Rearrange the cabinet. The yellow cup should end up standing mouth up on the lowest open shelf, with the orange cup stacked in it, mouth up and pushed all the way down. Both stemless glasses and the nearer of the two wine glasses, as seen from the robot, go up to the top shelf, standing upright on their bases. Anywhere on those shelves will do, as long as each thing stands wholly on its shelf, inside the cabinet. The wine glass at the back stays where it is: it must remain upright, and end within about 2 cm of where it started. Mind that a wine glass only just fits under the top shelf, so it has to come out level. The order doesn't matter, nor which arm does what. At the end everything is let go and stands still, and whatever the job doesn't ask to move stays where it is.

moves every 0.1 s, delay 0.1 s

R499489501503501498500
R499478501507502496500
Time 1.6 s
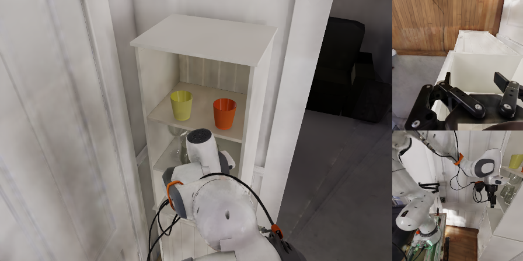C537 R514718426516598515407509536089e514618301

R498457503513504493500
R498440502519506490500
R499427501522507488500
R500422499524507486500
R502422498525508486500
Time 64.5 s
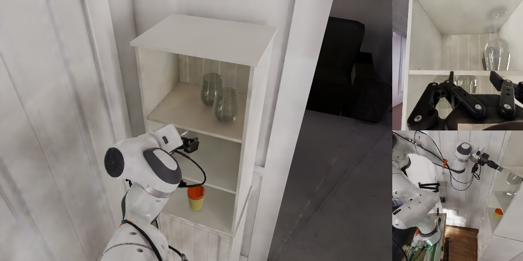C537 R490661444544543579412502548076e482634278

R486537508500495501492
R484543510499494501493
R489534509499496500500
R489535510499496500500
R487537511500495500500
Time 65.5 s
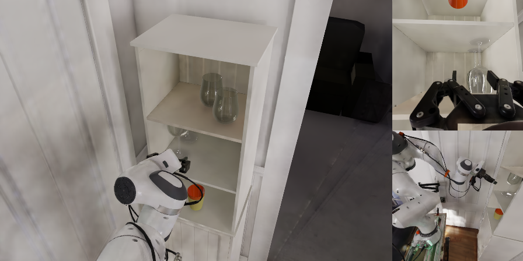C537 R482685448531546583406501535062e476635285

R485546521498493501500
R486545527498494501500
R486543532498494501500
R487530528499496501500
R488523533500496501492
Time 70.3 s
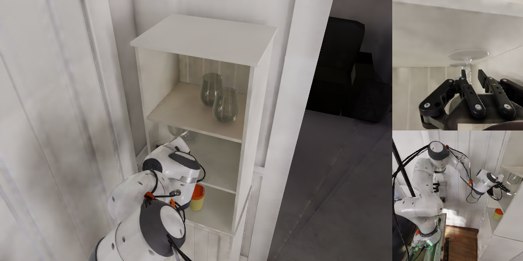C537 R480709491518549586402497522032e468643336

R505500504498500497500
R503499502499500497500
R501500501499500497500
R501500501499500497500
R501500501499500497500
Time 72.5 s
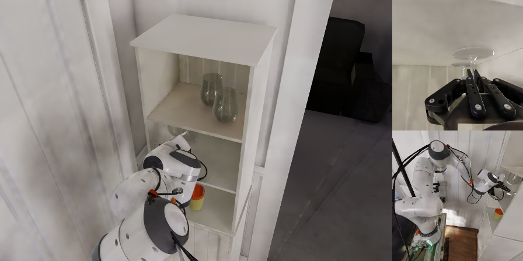C537 R481709492519549585402501522010e469643336

R494497453
R491497449
R490497449
R492496449
R493495450
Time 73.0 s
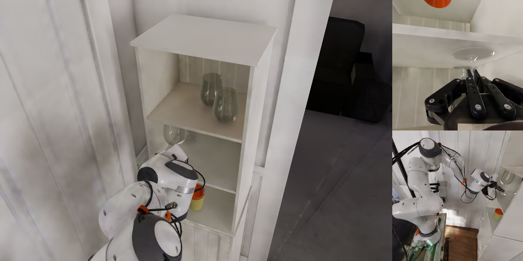C537 R478709477519551584402501522010e467640323

R494494451
R494493451
R495492451503501500491
R495492451503501499491
R496492452504502499491
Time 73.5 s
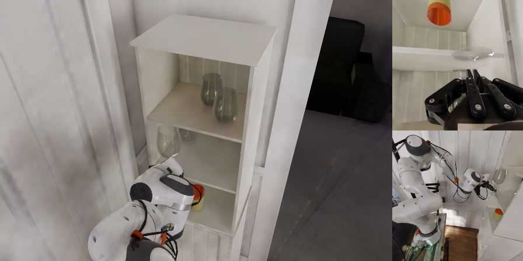C537 R474709460517552584402500520010e467638307

R497492452504502499491
R497490456504503499491
R498485461505503500491
R499469472506503500491
R501455480506503501491
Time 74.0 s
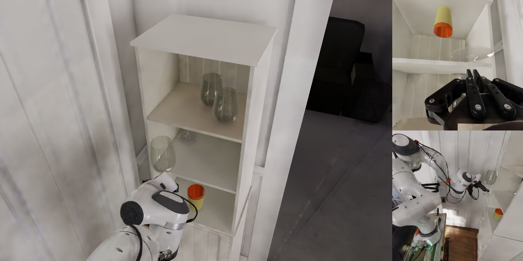C537 R471711444517553583402502519010e471637291

R504437490506502501491
R506424497505501501491
R507418501503500501491
R505415504
R504415506
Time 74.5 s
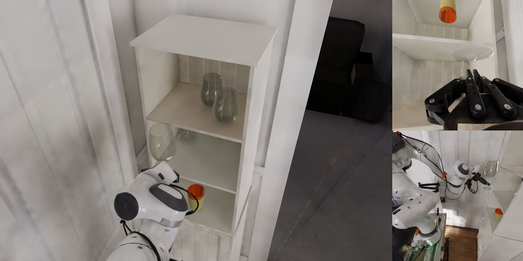C537 R473690441520550584402502522010e482633281

R503415506
R503415506
R503414505
R503419504
R503425503503500502491
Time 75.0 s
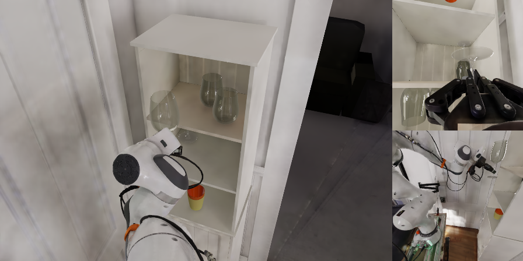C537 R476663444520551584402502522010e496627279

R502439502503500502491
R501450501503500502491
R500464499
R499474498
R499479497
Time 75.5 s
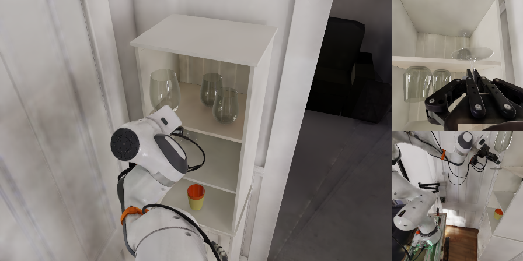C537 R477649445519551584402502522010e500625280

R500480497
R500480496503500501491
R500479496503500501491
R500482496
R501487496
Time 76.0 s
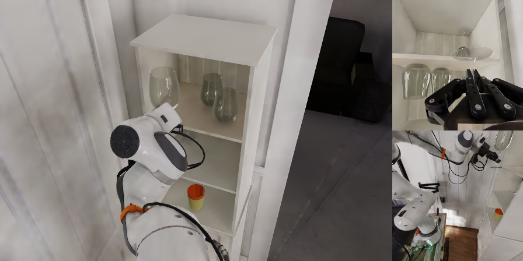C537 R477646445519550584402501521010e501625280

R502493497
R502498498
R501501499
R501502499
R501502500
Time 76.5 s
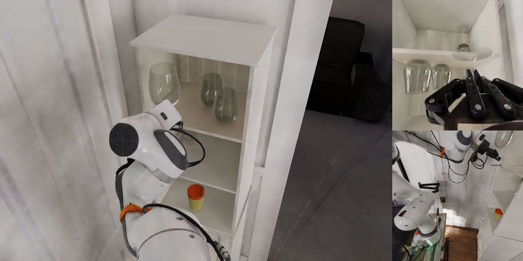C537 R477643444519549585402500521010e502625279

R501502500
R501502500
R501502500
R501502500
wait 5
R500499514
R499499529
R502499543
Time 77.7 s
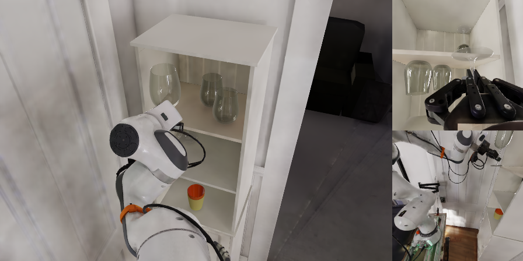C537 R477644445519550585402500522010e501625280

R503498555
R504496556
R504496559
R503495559
R502494555502499503491
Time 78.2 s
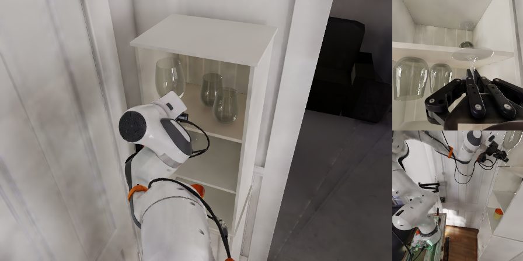C537 R481645459521550584403503522010e500622292

R501493554502499504491
R501493551502500504491
R500493548502500504491
R499493539502500504491
R499496533502500504491
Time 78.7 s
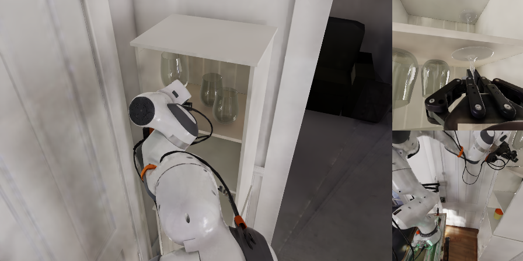C537 R484646475520550584402503521010e504619308

R500498528502501504491
R500499524501501503491
R500499519501501503491
R499499514501501503491
R500500510502502503491
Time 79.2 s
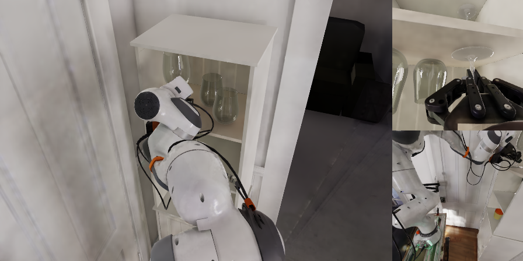C537 R484647481519550585402503520010e507619315

R499501508502502503491
R499502507502502503491
R499503506501502503491
R500503506501501503491
R500503506501501503491
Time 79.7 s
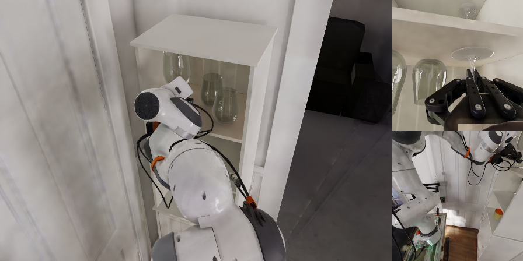C537 R484647482519549585402502521010e507619316

R500503506501501503491
R500503506501501503540
R500503506501501503540
R499502506500501502539
R498501505500500502531
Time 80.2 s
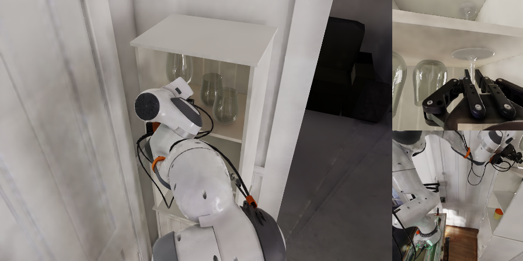C537 R484648482520549585402501522023e508619317

R498499503500500501522
R499499502500500501513
R499499500500500500505
hold
hold
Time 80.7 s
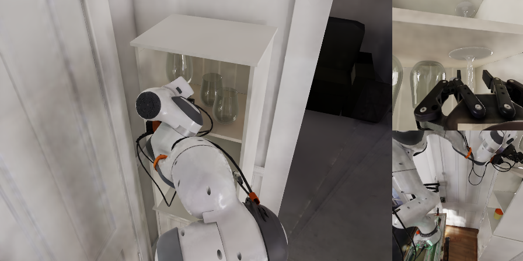C537 R484648483518549585402499521050e509619318

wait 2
R502500499
R502500499
R502500499
R504500497
R506500495
R506500494
R505500494
R503501494
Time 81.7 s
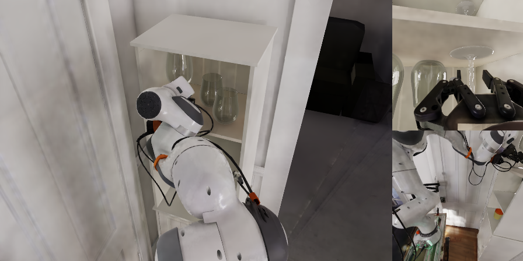C537 R485647483519549585402499522050e509619318

R501502494
R501503494
R500503495
R499502496
R499501498
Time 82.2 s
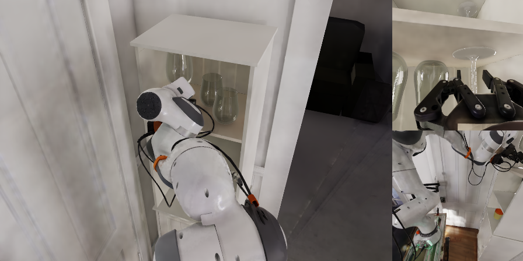C537 R485648482520549585403500523050e508619317

hold
hold
hold
hold
hold
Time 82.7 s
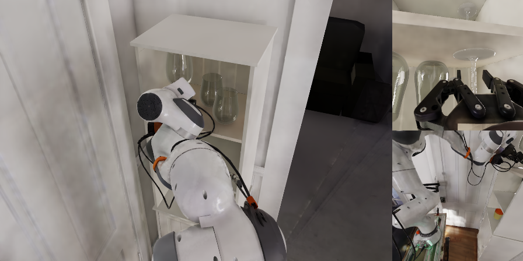C537 R485648482519549585402500522050e507619316

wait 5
R499500487
R498500472
R497500458
R496498448
R496497445502502498500
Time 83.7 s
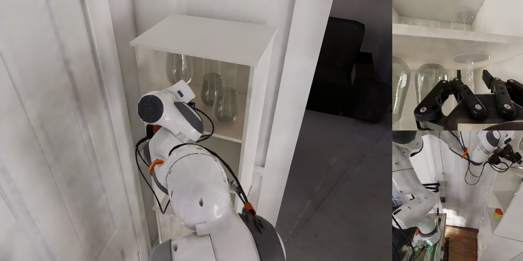C537 R483648475516551585402498520050e505619310

R499498454502503498500
R501499460501503498500
R503501466501502498500
R502502471
R502503475
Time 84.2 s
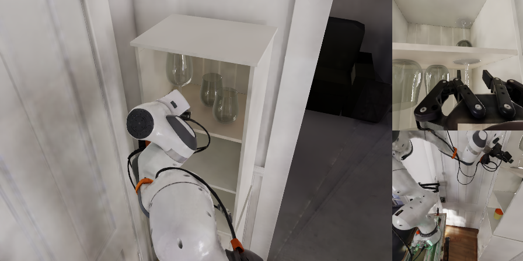C537 R481647462517549585402499521050e501621296

R501502478
R501502482
R500502484
R499502486
R498502487
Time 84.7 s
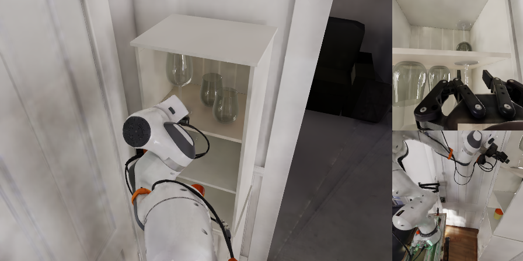C537 R480647457517549586402499521050e501622290

R497502488
R499502490
R500502492
R502503494
R503503495
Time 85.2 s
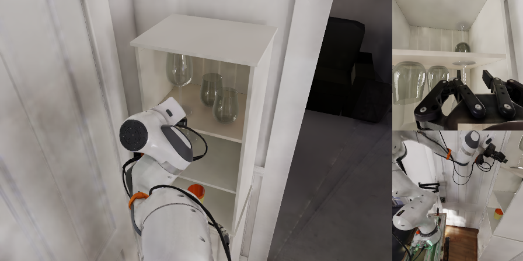C537 R478647454517548586402499520050e500623288

R503503495
R503503495
R502502496
R501501496
R500500498
hold
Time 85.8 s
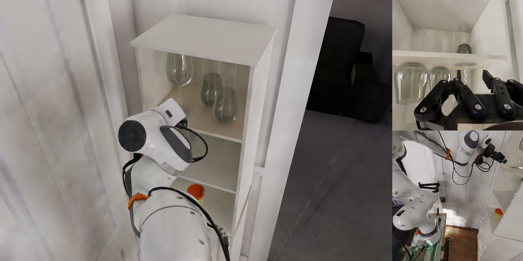C537 R479647453519549585402500521050e500623287

hold
hold
hold
hold
hold
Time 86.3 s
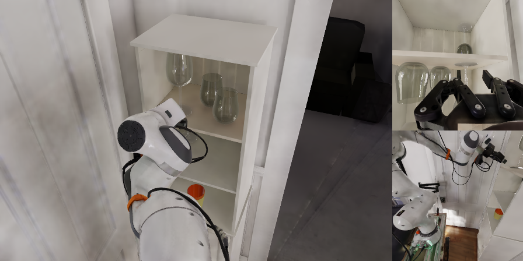C537 R479647453519549585402500522050e500623287

hold
hold
hold
hold
hold
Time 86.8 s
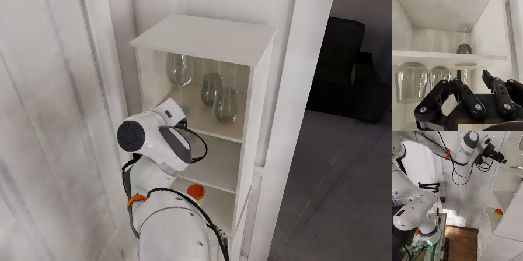C537 R479647453519549585402500521050e500623287

hold
hold
hold
hold
hold
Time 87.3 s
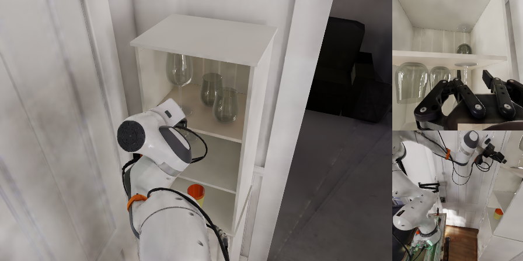C537 R479648453519549585402500521050e500623287

done
